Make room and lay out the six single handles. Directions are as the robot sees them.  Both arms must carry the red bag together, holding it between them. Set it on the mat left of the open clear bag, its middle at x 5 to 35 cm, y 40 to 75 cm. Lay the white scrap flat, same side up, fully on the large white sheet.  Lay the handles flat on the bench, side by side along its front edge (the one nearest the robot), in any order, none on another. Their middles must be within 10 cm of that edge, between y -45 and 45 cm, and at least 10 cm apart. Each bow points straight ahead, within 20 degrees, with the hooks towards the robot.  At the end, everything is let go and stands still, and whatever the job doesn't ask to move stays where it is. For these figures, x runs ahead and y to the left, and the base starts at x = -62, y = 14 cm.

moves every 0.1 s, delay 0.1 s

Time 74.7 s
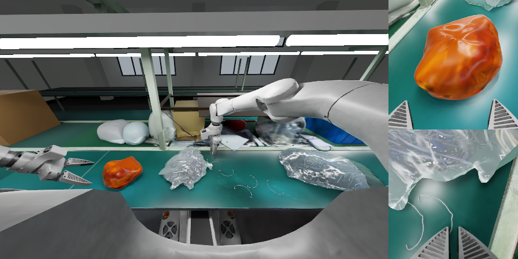C530 R531640401499600500476500597010e569531329 L360623349540582541551518416119e376530250 E500530

hold
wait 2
R498503499
R496506499500498500500
R495507498
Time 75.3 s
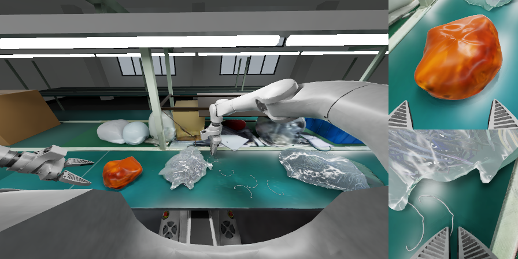C530 R531641401499600500474500597010e569531328 L360623349540582541551518416119e376530250 E500530

R496507498500498500500
R498504499
R499504500
R499504500
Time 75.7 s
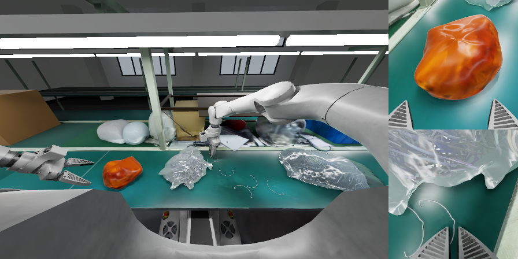C530 R530643400499600500473500596010e568533328 L360623349540582541551518416119e376530250 E500530

R500505500
R500504501
R500502501
hold
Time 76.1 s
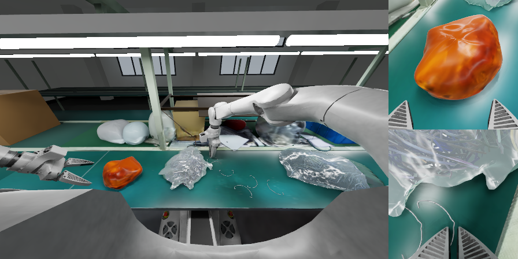C530 R529645401499600500473500596010e567534328 L360623349540582541551518416119e376530250 E500530

hold
hold
R500501500
R500502500
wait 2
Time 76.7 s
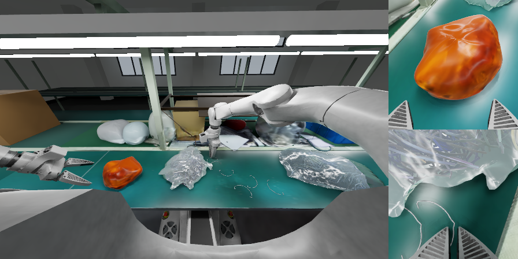C530 R529645401499600500473500596010e567534328 L360623349540582541551518416119e376530250 E500530

hold
hold
hold
R500502500
R500502500
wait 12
R500501500500500500489
